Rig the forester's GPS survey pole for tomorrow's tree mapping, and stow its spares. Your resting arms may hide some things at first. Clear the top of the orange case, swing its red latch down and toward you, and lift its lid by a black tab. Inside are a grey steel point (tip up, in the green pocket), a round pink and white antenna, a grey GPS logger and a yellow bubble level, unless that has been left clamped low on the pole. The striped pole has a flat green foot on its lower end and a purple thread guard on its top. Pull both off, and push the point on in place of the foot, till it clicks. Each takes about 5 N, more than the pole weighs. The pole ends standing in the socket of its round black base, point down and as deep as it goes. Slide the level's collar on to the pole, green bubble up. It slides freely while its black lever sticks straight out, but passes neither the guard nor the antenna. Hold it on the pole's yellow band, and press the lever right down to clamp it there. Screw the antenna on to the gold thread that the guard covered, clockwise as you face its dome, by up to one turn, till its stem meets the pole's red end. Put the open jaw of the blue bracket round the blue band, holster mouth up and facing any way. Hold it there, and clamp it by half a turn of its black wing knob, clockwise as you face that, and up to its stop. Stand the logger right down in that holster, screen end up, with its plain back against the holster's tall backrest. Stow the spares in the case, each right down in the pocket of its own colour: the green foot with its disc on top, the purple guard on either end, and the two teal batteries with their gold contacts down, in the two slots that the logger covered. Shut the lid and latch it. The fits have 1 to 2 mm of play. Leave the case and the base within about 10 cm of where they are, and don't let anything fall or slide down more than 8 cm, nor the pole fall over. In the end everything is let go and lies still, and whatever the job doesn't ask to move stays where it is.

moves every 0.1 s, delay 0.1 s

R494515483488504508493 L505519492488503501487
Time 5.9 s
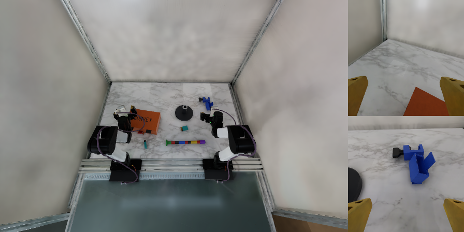C560 R576728390493548587600504506093 L419708384473513595595486529093

R487531466476508517493 L511538484476506502487
R477528452469512523484 L517538476472509502471
R469520446467514527487 L523532470471512502477
R467510442466519528481 L526529466470514503466
R469504442463523528487 L526529463469514503477
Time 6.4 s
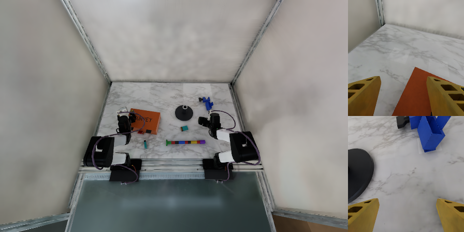C560 R568735377486568572597524496071 L423714379478532592596492526053

R470499439459529527481 L526528461467514502465
R472496434455534526487 L526523460467515502476
R470493430451539523490 L526516457467515501475
R468490427449543521500 L526513454466515501486
R468490431449546515500 L525511451465515501500
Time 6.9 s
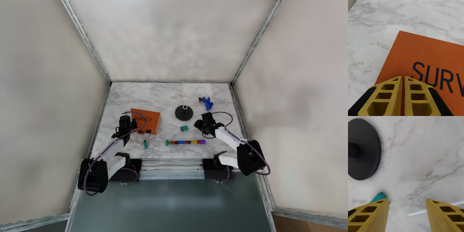C560 R555732360479586546581542459048 L431719368490557581599498513002

R471495434449547509500 L524509449465515501500
R478505441453543501500 L523507449466514502500
R482510447458539496500 L522505451467513502500
R490511457467530493500 L520506458470512502500
R494509467475523493500 L516506465473510502500
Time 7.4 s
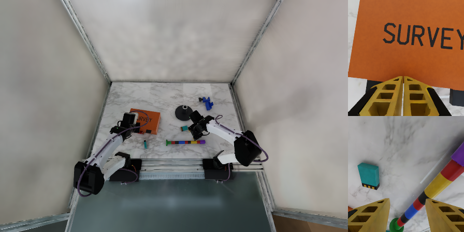C560 R539731340479598505543514411046 L442719354503585553600501493000

R500503477483515494500 L511508473478507502500
R502499484488510496500 L508507481482505502500
R503497487492506497500 L504504486488503501500
R504497488493504497500 L503500490493502500500
R504497488493502497500 L502496493496501499500
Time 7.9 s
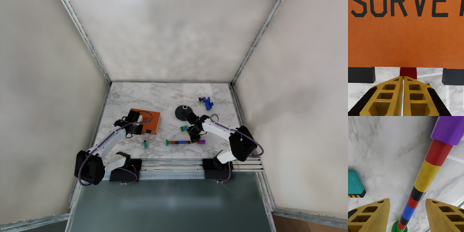C560 R537733336482598496529501404046 L445723347503594533599502485000

R504497488493502497500 L503496495497501499500
R504498489494501497500 L503495495
R504499491495501497500 L502495496
R504500493496500498500 L502496496
R502500496 L501499497
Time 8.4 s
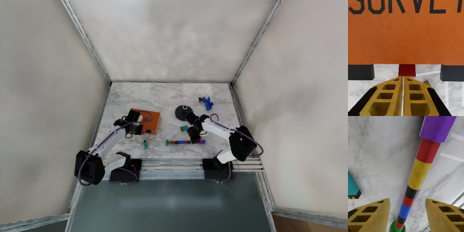C560 R538733334484598491527496404046 L446722347504595531599501485000

L500500497
hold
hold
hold
hold
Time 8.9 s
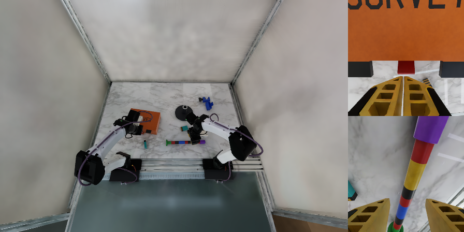C560 R538733333484598489527494404046 L446722346504596529599500484000

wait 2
R496508502502499501500 L503507507502499499500
R492515502504499502500 L505515513504499499500
R492521501504499502500 L505521513504499499500
R494526499503500501500 L504525510503499499500
R499526498501501500500 L501523506501498500500
R500525497501501499500 L500521504
R501517498 L499518500
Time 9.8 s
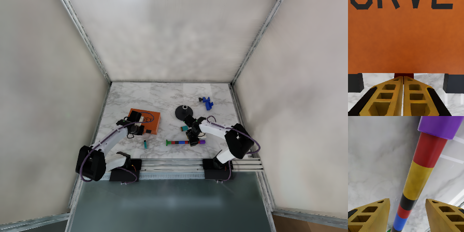C560 R537739332485598489529494405046 L447728348505595529599500485000

R500512500 L498517495
R501507502 L498514493
R501507501 L497514488500500500500
R502507500 L496512488
R503507500 L496512489
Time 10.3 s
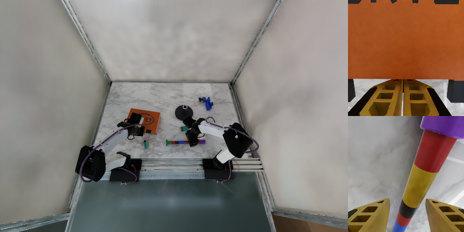C560 R536741332484598490529495405046 L447730348506594532599499485000

R503506500 L496512489497500502500
R502503500 L496512489497500502500
L496512490497499502500
L496511490497499502500
L496510491497499502500
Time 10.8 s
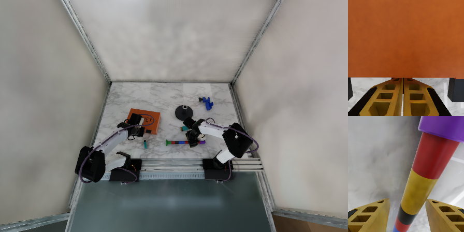C560 R536742331484598490528495404046 L448731347506595532599499485000

L497506494
L497503497
L498502498
L498502499
L498502498
L498502499
L498502499
L498502499
L498502499
L498502499
L498502499
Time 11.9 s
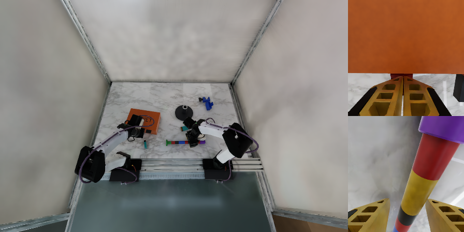C560 R537743331484598490528495404046 L447733345506595530599499485000

L498502499
R500500500500500500460 L495492495500499502500
R500500500499500500460 L491483490500497504500
R500500500499500500474 L493475492506497505514
R500499500499500501479 L498469497512498504509
R502488494496498500479 L506467503520498502520
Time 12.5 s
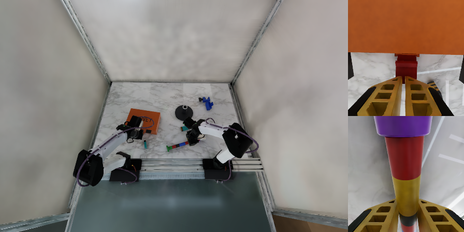C560 R537743331485598491528495404022 L446731341501595531599503486006

R503477487494495500479 L509468506525497501512
R499466491490494505490 L515470506530497498529
R494457499488493511490 L519469508534496494522
R485455521484496518490 L526469511537495488521
R481456536479499523490 L532467514539495482511
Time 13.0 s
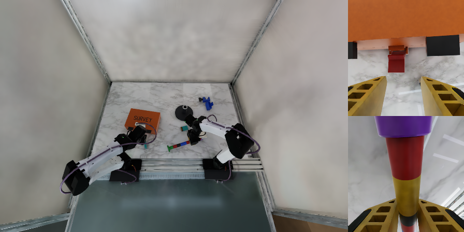C560 R538735332483597484530489405022 L451725337502583555597511481045

R477463552477501526490 L531472514535494480506
R476467558477502529490 L529476513531493479500
R477469555481503530490 L523479513524492482500
R478470551484504529490 L519481512518493485500
R482475535487503524490 L515479512513494487500
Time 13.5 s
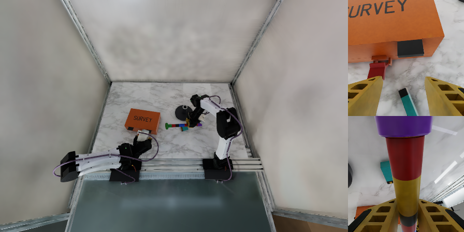C560 R532726360458586469526479406022 L459725336511562578598508480053

R485480523489503519490 L513478511509495488500
R489484506491501514490 L512478510507496488500
R491485498492501511490 L511480508506497490500
R492487496494500509490 L511481508506498491500
R492489497494501509490 L511481507505498491500
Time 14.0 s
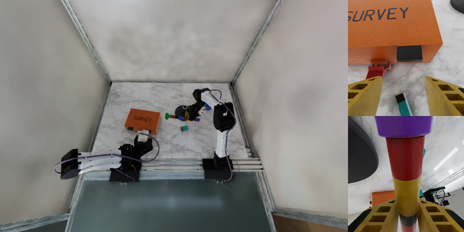C560 R530723368447578465527476407022 L460725337511557581598506483053

R492490499495501508490 L510483506504499492500
R493490499496501508490 L508486505503499494500
R494492499496501507490 L507488504502499495500
R495493498497501505490 L505491502502500497500
R496496499498500503490 L503495501
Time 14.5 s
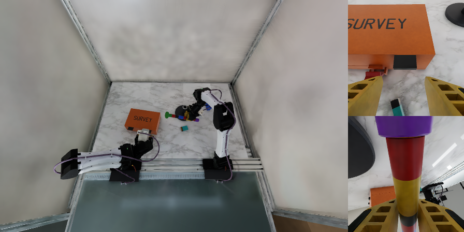C560 R529721368443574463528475407022 L462721339513553584599500485053

R498498499
hold
hold
hold
hold
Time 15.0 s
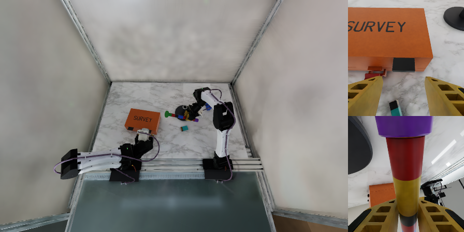C560 R528720368442572462528474408022 L463720339513553584599499485053

L503501503500501499500
L507501507500502498500
L507503509500503498500
L506508509499503500500
L506513508498504502500
L505517506497505503500
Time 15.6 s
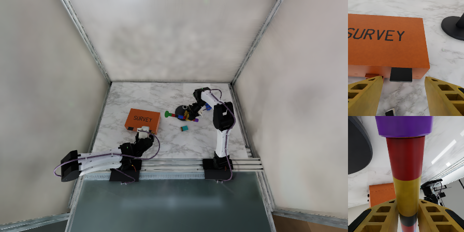C560 R528720368442572462528474408022 L464718343514549586599495487053

L503519505497505503500
L502517505497504502500
L502516503497504502500
L501517502497504502500
L499518500497503503500
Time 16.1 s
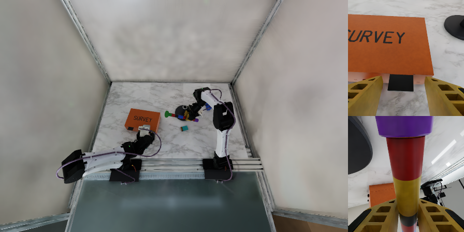C560 R528720368442572462528474408022 L464720346513550586599497487053

L497519500496503503500
L498516498496503503500
L499515497496503502500
L500514496496504502500
L499514496497504502500
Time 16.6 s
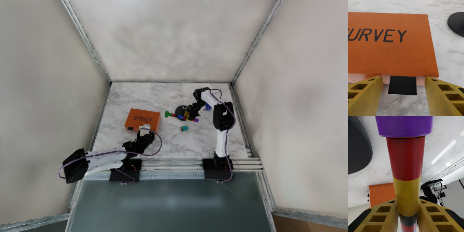C560 R528720368442572462528474408022 L464722347511551585599499488053

L499514496497503502500
L499514495497503502500
L499510496497503502500
L500506498498502501500
L500503499
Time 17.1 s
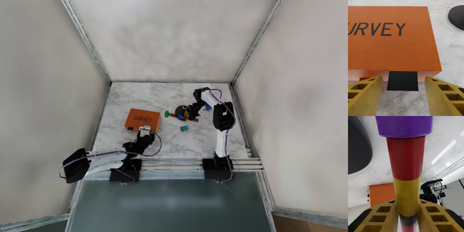C560 R528720368442572462528474408022 L464725346513553584599500485053

hold
hold
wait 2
L500500500500500500495
L500500500500500500495
L500500500500500500494
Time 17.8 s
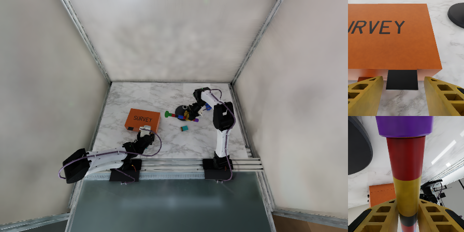C560 R528720368442572462528474408022 L464726346513554583599500484050

L500499500500500500494
L500500500500500500494
L500500500500500500494
L500500500500500500494
L500499500500500500494
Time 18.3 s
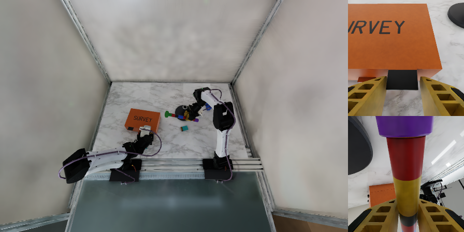C560 R528720368442572462528474408022 L464726346513554583599500484040

L500500500500500500494
L500499500500500500494
L501499500500500500495
L501499500500500500495
L501499500500500500507
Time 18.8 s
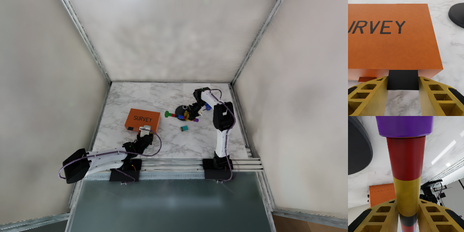C560 R528720368442572462528474408022 L463726346513554583599500485036

hold
hold
hold
L503492503495503503500
L505485506490506506500
L511466520488506505500
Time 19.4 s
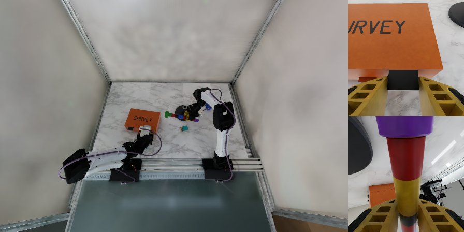C560 R528720368442572462528474408022 L464725347513556582599500484036

L515451533489505504500
L517445544491505503500
L518445549492505502500
L517450552492506503500
L516455555492506502500
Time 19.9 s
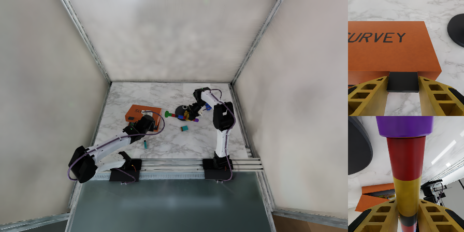C560 R528720368442572462528474408022 L467708362510568572599500487036

L516464559491506502500
L516473560490506502500
L516485562489505502500
L516493562488504501500
L517503562489504500500
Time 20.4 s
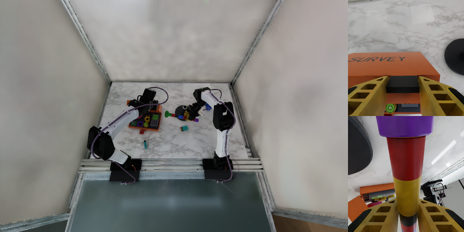C560 R528720368442572462528474408022 L471694389508577564599501487036

L516511561489503500500
L515517556490503501500
L514521551491503501500
L513518537494503500500
L511514526496503500500
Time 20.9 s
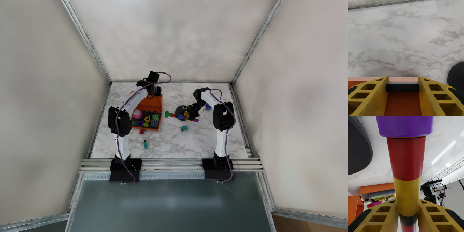C560 R528720368442572462528474408022 L474698415506583555599500488036

L509507512498503500500
L508504506499503500500
L508502503500503499500
L508502503500503499500
L508502503500503499500
L507502503
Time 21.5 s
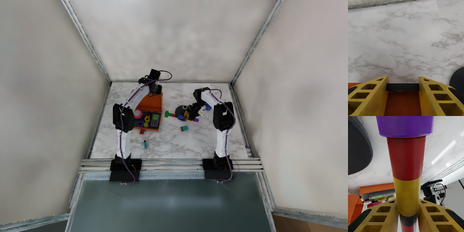C560 R528720368442572462528474408022 L474700420506585553599500488036

L506501502
L505500501
L505500500
L505500500
L504500500
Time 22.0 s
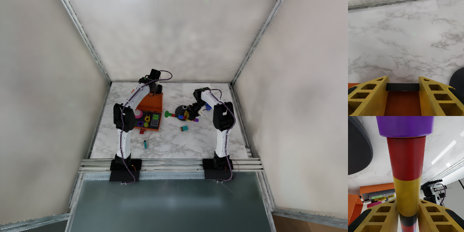C560 R528720368442572462528474408022 L475701420507585553599500487036

L504500500
L504500500
L504500500
L504500500
L503500500
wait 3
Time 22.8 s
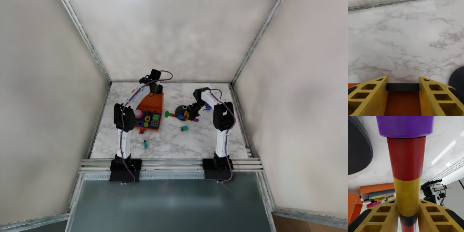C560 R528720368442572462528474408022 L476701420508585553599500485036

hold
L500499499500499500516
L500499499500499500516
L498500500500499500510
L492500501
L493500501
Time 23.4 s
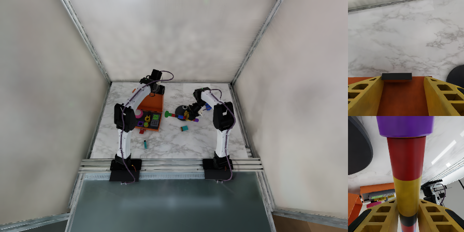C560 R528720368442572462528474408022 L478701420509584553599499484051

L493500501
L493500501
L494500500
L496500500
L496500499
L497492492498500500500
L497485484497501500500
L506474475498510497500
L514463466499518493500
L519455446500531486508
L522453428500541481508
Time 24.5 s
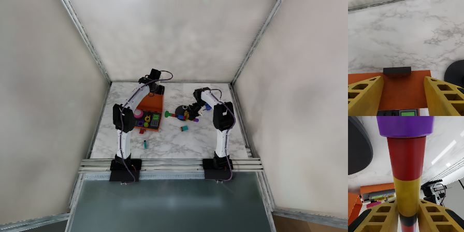C560 R528720368442572462528474408022 L479698416516585551597496476053

L522459415503548478512
L521465414507550476508
L520479414510549475507
L522486416512548475500
L522493428513542477500
